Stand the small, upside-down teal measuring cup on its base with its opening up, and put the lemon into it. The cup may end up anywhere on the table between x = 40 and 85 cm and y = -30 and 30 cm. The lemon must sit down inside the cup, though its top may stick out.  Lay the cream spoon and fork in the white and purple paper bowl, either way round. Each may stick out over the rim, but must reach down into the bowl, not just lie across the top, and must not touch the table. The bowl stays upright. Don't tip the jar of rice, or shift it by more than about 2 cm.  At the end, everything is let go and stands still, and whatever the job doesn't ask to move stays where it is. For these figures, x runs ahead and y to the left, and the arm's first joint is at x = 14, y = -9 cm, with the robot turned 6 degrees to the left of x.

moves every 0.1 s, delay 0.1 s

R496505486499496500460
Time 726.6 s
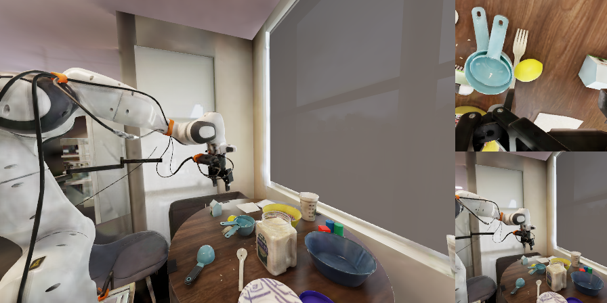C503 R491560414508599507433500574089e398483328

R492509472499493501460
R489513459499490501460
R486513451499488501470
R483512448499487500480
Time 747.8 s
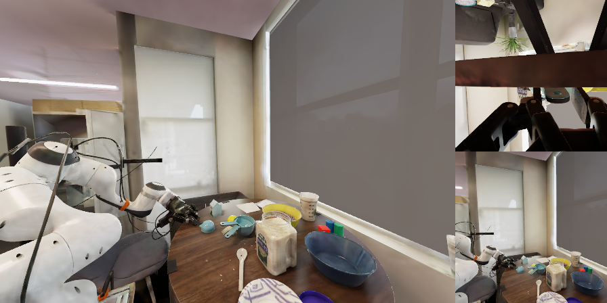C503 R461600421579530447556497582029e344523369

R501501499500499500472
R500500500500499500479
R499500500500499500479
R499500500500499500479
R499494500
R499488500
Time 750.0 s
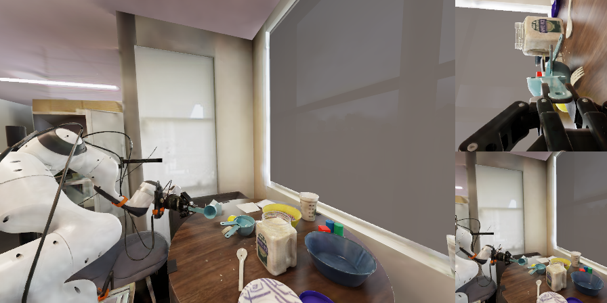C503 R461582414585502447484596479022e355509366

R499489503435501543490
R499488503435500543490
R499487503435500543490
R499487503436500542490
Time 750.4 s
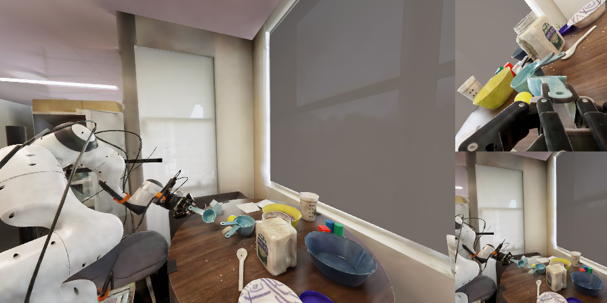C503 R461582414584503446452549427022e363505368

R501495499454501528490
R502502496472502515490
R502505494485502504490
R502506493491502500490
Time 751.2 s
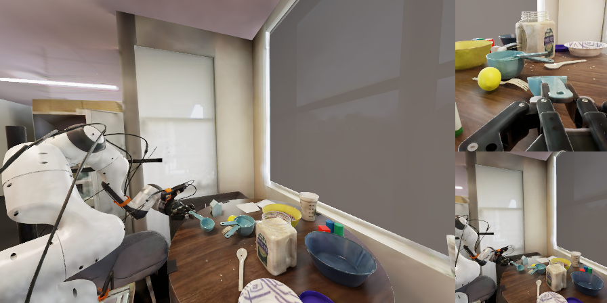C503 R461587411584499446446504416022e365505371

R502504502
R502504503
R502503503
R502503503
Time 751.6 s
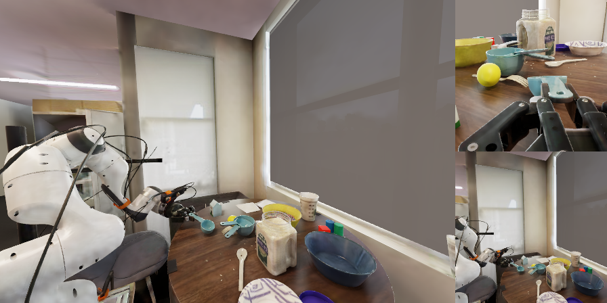C503 R461590411584499446446503416022e364507372

R501501503500502499527
R501500503500502499527
R501499504501502500527
R501498504501502500518
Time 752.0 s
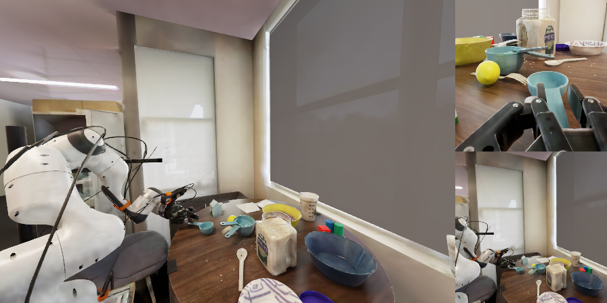C503 R461591410584498446446503416041e363508373

R501497504501502500508
R501496504
R501496504
R500496504
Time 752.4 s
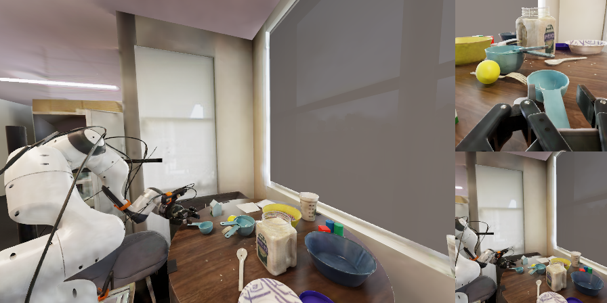C503 R462591411584499446446503416049e364508374

R499497502
R498497501
R498497499
R498497499
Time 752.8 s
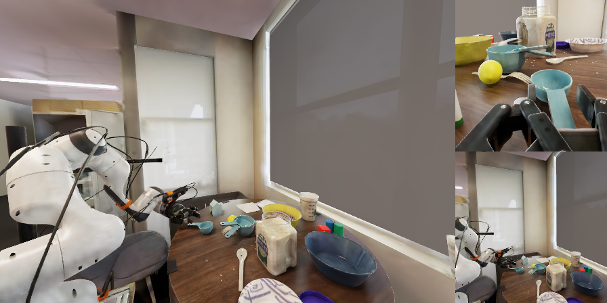C503 R462590412584500445445504416049e364508374

R499498499
hold
hold
hold
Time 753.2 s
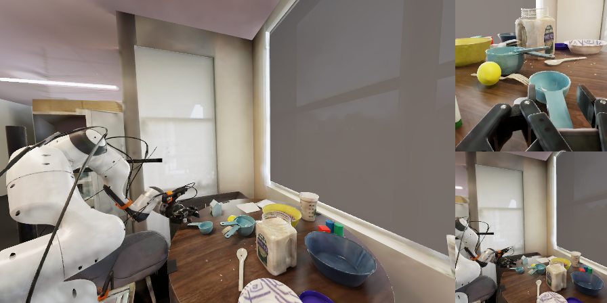C503 R462590411583499445445504417049e364508374

hold
R500478499504501506500
R500457499509501512500
R508451498514502518500
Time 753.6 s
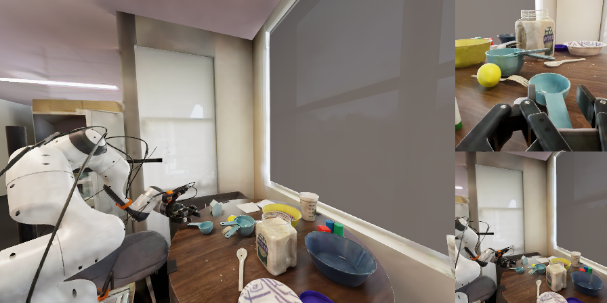C503 R462586412583500444444504417049e367505371

R516456497517501524500
R529478494518500528500
R538496493518500529500
R543512494518500530526
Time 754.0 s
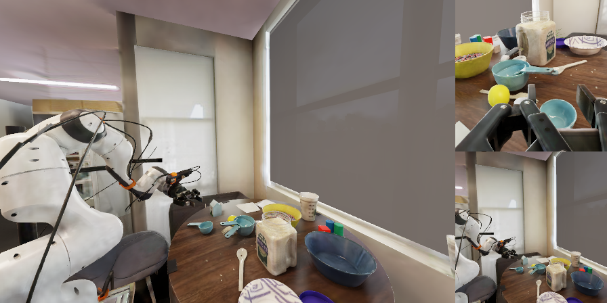C503 R469570413579522444441508420049e384492357

R544521497517499529526
R530524500514498523523
R529527503515498523513
R530525505516498522500
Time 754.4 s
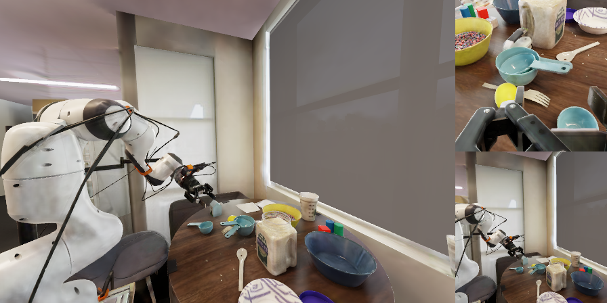C503 R482572411571546447438505422076e412486345

R523519506513498517500
R528518507514498518500
R532518510515497519500
R525516511513497515500
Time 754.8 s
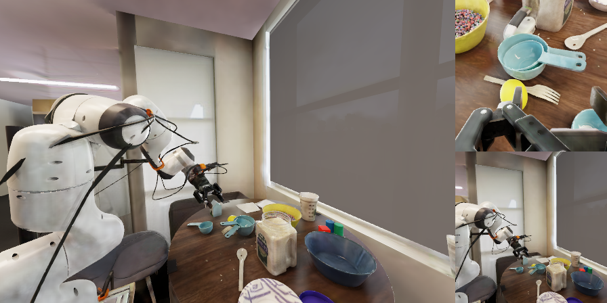C503 R491575410561563451435504424076e428488336

R528517512514497516500
R528519512513496515500
R527519513513496514500
R522523512511496512500
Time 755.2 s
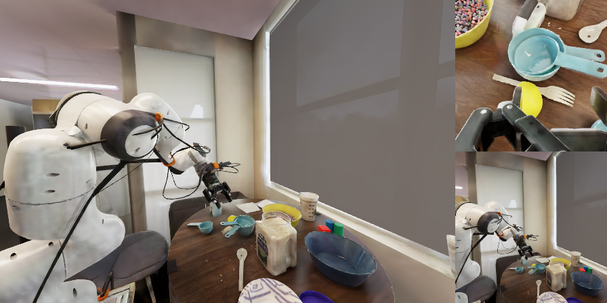C503 R500576410551575458433504425076e437492329

R515526512509496510500
R509528512507496507500
R505527513506496505500
R503524513505496504500
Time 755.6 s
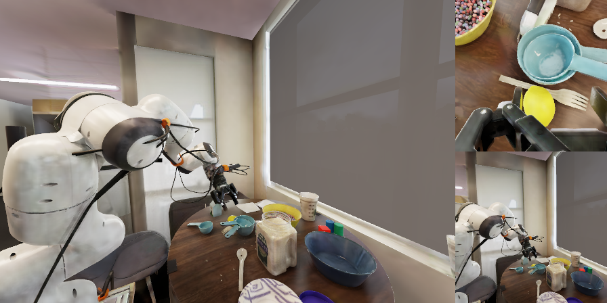C503 R506581410544582463433503426076e442494326

R502522514504496503500
R502521514504496503500
R503521514504496503500
R503521513504496503500
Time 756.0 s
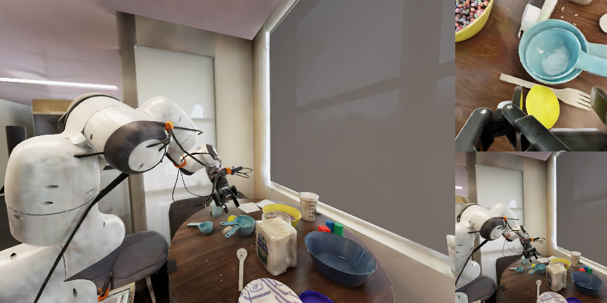C503 R507583410542583464432503427076e444495325

R501519513503495503500
R500516513503495502500
R499514513502495501500
R498513513502496501500
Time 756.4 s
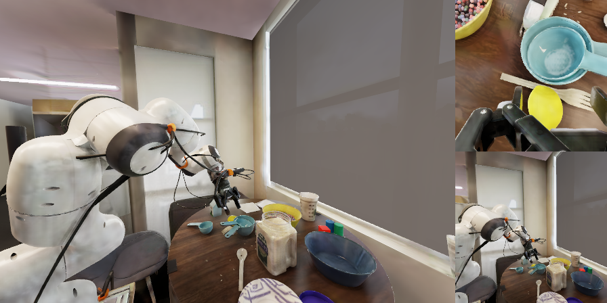C503 R508585410541584465432503426076e445496325

R498513512502496501500
R498513512502496501500
R498512510502496500500
R498509506
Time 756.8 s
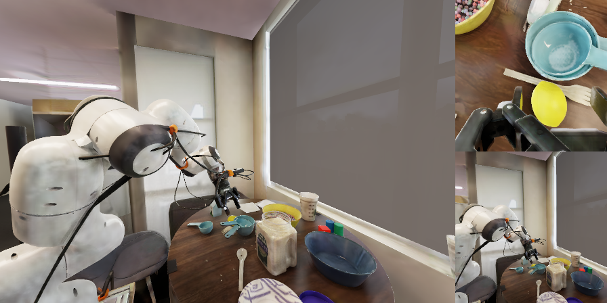C503 R508586413542585467434503425076e446496326

R498506502
R498504499
R499502498
hold
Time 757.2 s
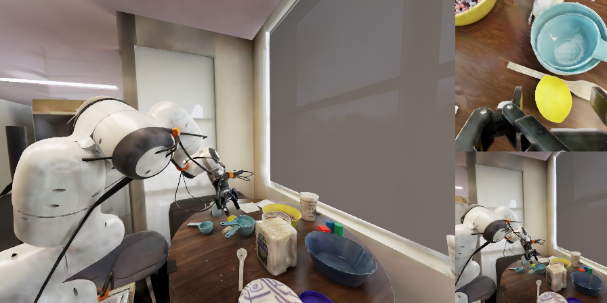C503 R507588414542585469436504424076e447497326

hold
R501499498
R501499498
hold
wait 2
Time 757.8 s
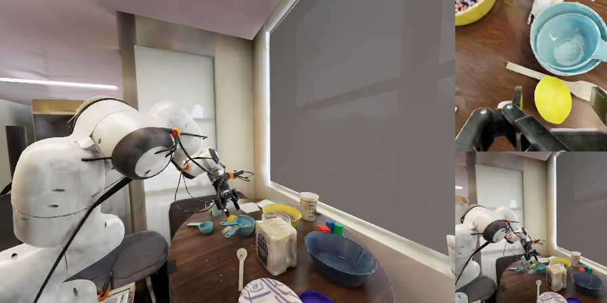C503 R507588414542585469435504424076e447497326

R499498500
R499498500
R499508500499503500500
R499518500499505500500
R499524501499504500500
R499526502499503500500
R499521503
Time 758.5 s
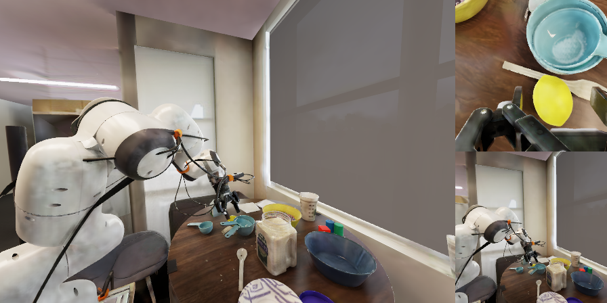C503 R507593413541585467434503425076e448498327

R500516503
R500510503
R500506503
R500505504500501500460
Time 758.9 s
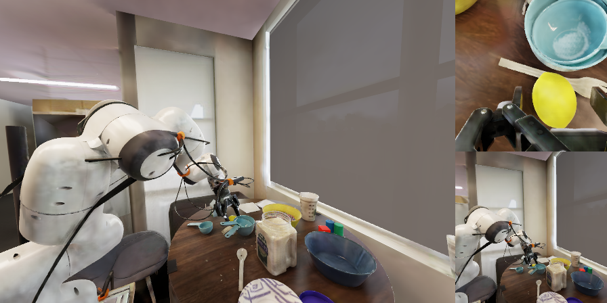C503 R507596413541585467433503426076e448498328

R500504504500501500460
R500504504500501500460
R500504504500501500460
R490501505500501500460
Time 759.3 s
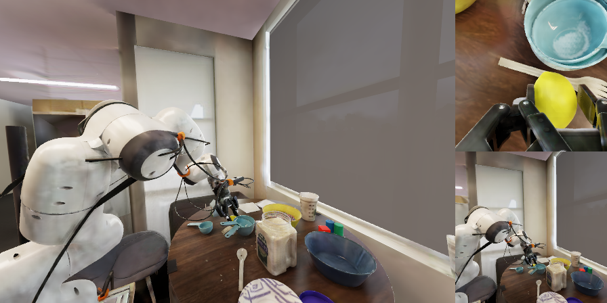C503 R507597413541585467433503426047e448498329

R480497506500501501460
R481490504500501501460
R484483501500501501460
R488461496500502501490
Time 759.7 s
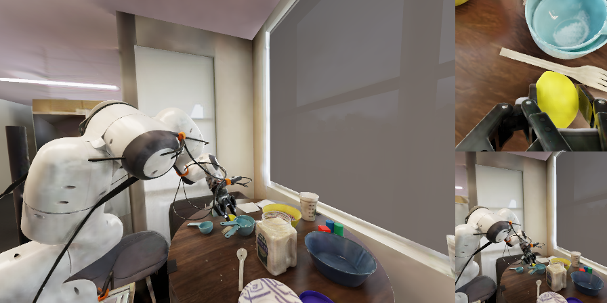C503 R504596416541585468433504425047e447498329

R491441491501504501490
R489444487505510502490
R487455485508515503490
R484475483511518505490
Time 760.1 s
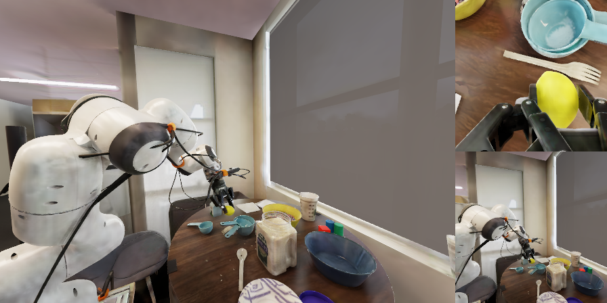C503 R501583416539588471428509431047e443495325

R483489483513521505490
R480497484515522505490
R478501486517522506490
R477502489519522506490
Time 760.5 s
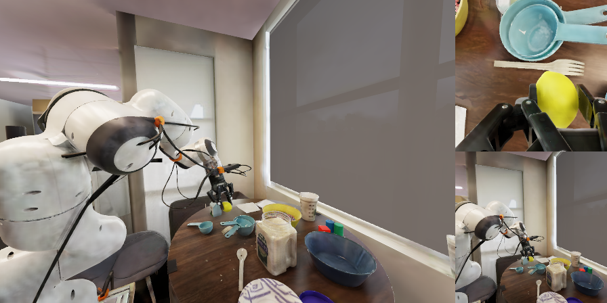C503 R497580412531592475415516450047e441495318

R477502490520521506490
R477501491520521506490
R476500491520521506490
R476499491520521506490
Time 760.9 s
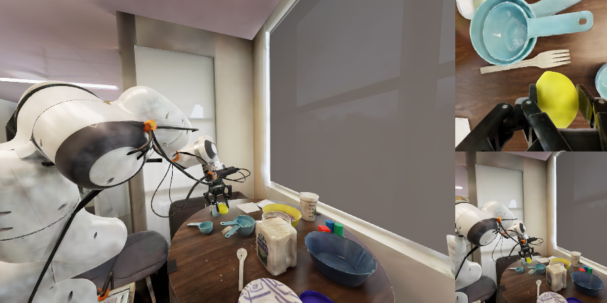C503 R492582410524596486406520472047e441497307

R476498491520521506490
R477498491521522505490
R477497491521522505490
R477497491521521505490
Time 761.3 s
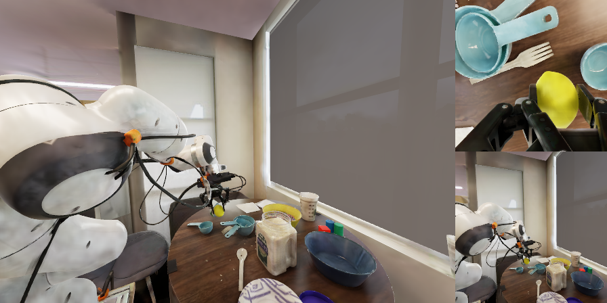C503 R487584409519598499402519498047e440501296

R477496491520521504490
R478495491520521504490
R479494491520521503490
R486493492515515501490
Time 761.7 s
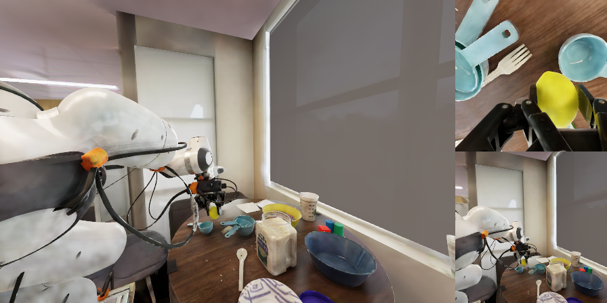C503 R481585407516598513403513522047e437506285

R487493492514514501490
R489492493513513500490
R490492493512513500490
R490492493512513500490
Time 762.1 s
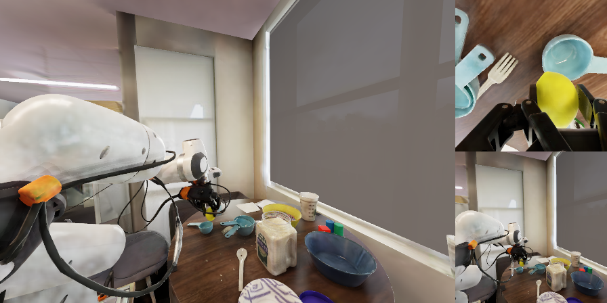C503 R478586406516596522407507537047e433510277

R491492492512513499490
R491492492512513499490
R493492493510511499490
R495492494507507499490
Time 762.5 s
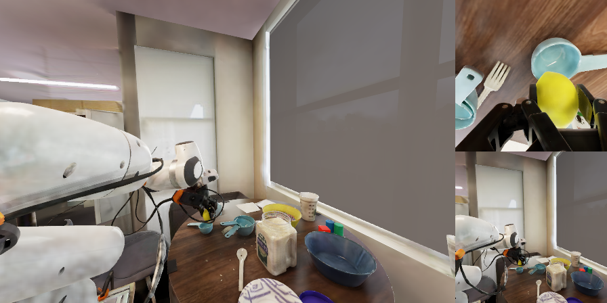C503 R475586405517594530413501549047e429513272

R498491495504504498490
R501491497503502497490
R502490498502501497490
R503491497501501497490
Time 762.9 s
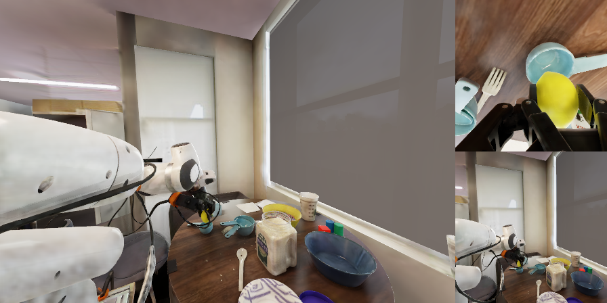C503 R474586405518593532414499551047e427515269

R503492497
R502495497
R501498498
hold
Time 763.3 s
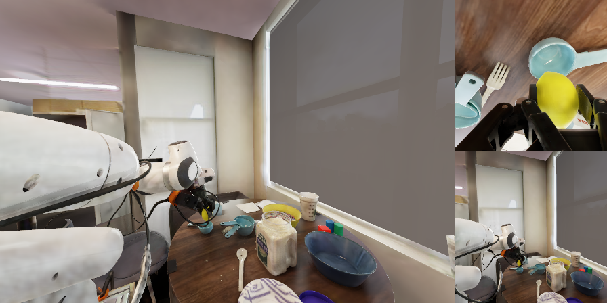C503 R474584404520592533414500552047e426515269

hold
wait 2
R498511498
R496520496
R496526496
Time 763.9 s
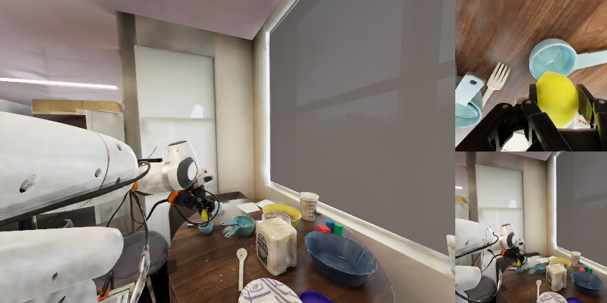C503 R474585403521592532414501552047e425515268

R497526498
R499520500
R501514501
R503509502
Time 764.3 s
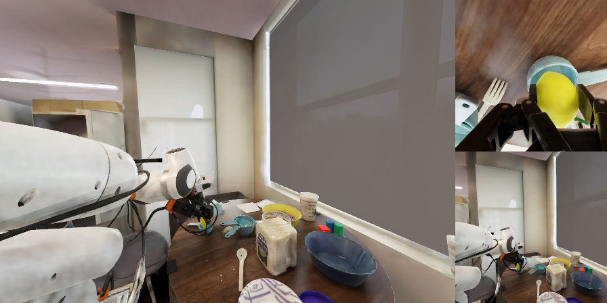C503 R472591402520592532414501551047e425516268

R503507502
R503506502500500501517e505497505
R503505502500500501517e505497504
R503505502500500501517
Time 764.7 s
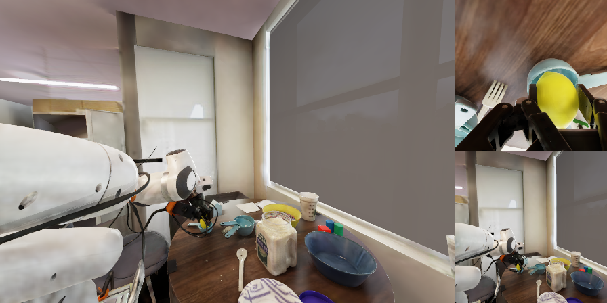C503 R473592402520592532414501551053e425516268

R502504503500500500510
R502503503
R501502503
R500502503
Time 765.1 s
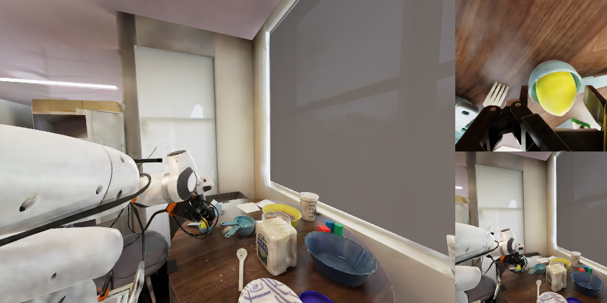C503 R473593402520592533414500551064e426516268

R500501502
R501500502
R502499501
R502498500
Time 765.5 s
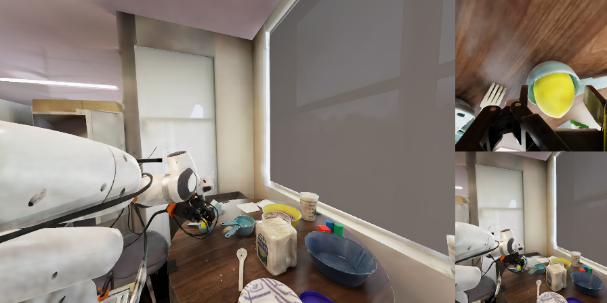C503 R473593403520593532414501551064e426515269

R502485500
R502473500
R509462504497502503500
R516457507493504506500
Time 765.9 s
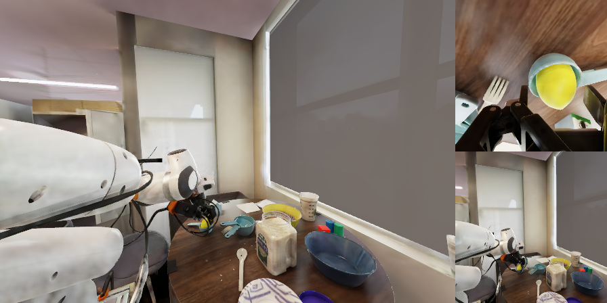C503 R475589404521592533415501553064e427514271

R526468512489506510500
R534481517485506511500
R533494516485505510500
R537501517483506510462
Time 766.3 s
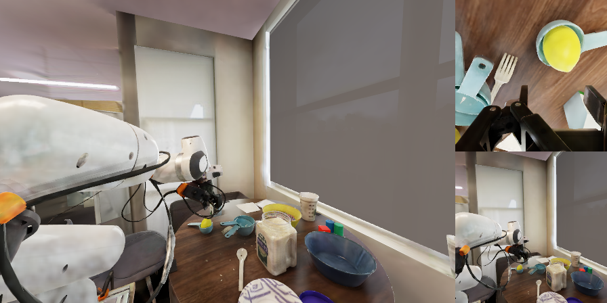C503 R482581409514596525419496559064e434509279

R540504516482507511462
R536503512484506510466
R539501512484506510476
R539500512483506511487
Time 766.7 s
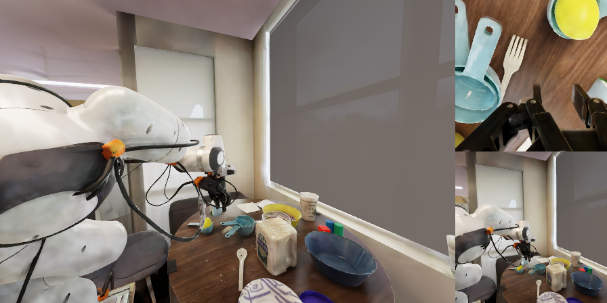C503 R493583415506599512425497566029e442501298

R535499509485505511500
R536498511484505512500
R536498511484506513500
R530498509486505513500
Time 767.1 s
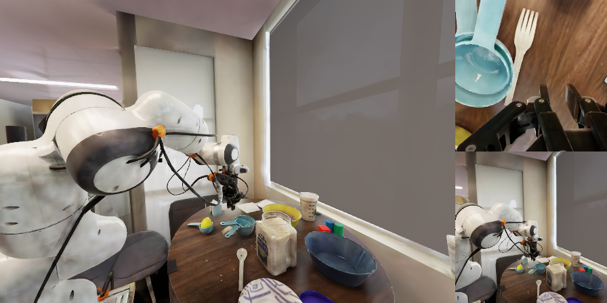C503 R505584421499600499432500573026e448499317

R530501509486505514500
R530505508486506517500
R524510506487506518500
R519525500490505518500
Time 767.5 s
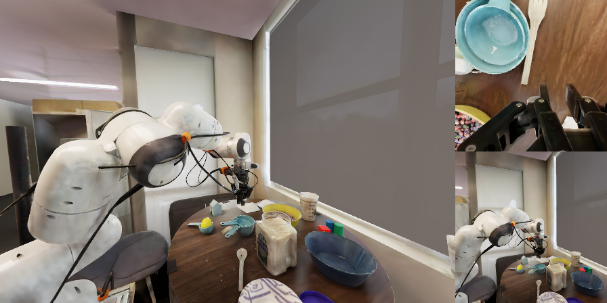C503 R517580425493599487437506578026e455504333

R514536493492504517500
R510542486493504515500
R504536486494503513500
R498532485495501512500e515520506
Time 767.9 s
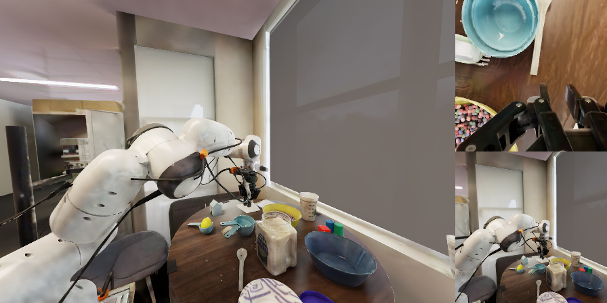C503 R524586425485597483441505581026e462512341

R492528484496500510500
R489526483496499509500
R487525484497498509500
R486526484497498509500
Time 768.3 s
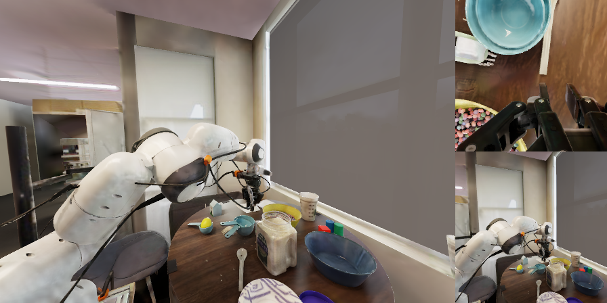C503 R526588423484597482443506582026e464514341

R485527483497498509500
R485529483498497509500
R485529482498497509500
R486527484499497508500
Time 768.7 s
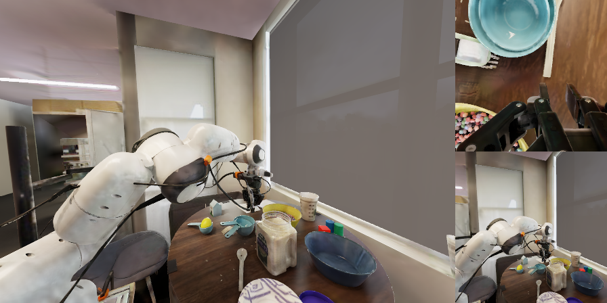C503 R526590422483597481443506582026e464514341

R486525486499497508500
R486523488499497508500
R485521489499497508500
R485521489499497508500
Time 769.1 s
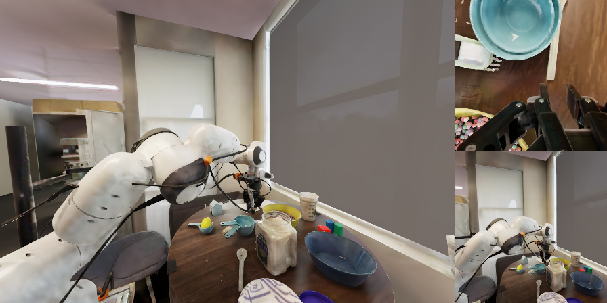C503 R526591421483597481443506582026e464514340

R486521489499497508500
R487518491499497507500
R491513494500498506500
R495506497500499504500
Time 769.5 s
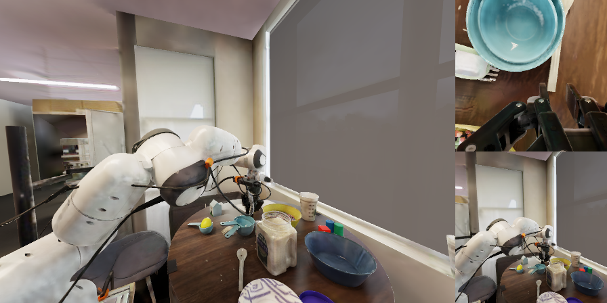C503 R523596418478595479441504581026e465515339

R498500499
R500497500
R500496500
R500496500
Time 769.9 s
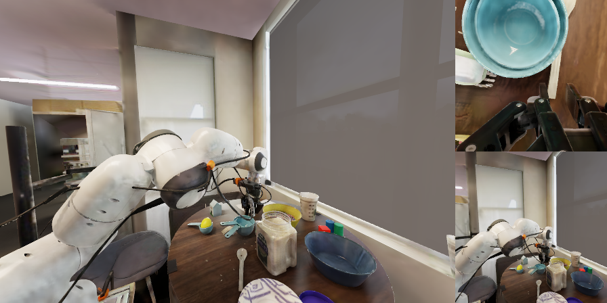C503 R522597418476595480441502580026e466516339

R500496500
R500496500
R500496500
R500496500
R500497500
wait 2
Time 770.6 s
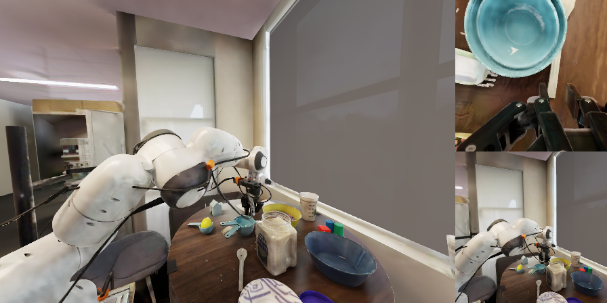C503 R522596418477595479440503580026e465516339

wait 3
R500506499
R499510498
R498513498
R498516498
R498517498500500501500
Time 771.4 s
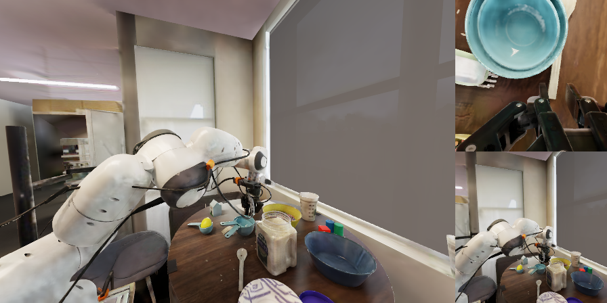C503 R522597417476595478440503580026e465516339

R499516500
R499516500
R499517501
R499515501
